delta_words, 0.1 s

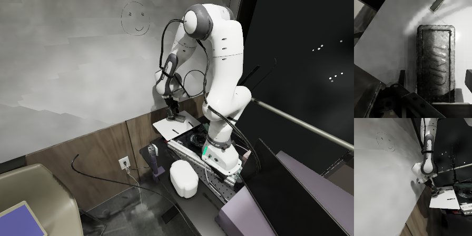R -3 650 869, 32 94 -12, -35 0 -94, 80. Camera 732, 0 61 79, 100 0 0

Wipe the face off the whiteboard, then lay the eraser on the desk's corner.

R right 3 down 5 tipaway 1 cw 1
